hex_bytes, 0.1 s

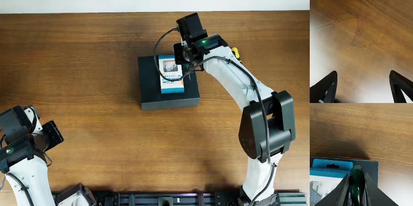R 100 770 463, -9 87 49, 99 1 16, 20. L -334 761 167, -21 92 34, 85 0 53, 69. Camera 903, 0 94 34, 100 0 0

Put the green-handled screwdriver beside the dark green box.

74A92384D7D180C82CFFF800800800800800800531
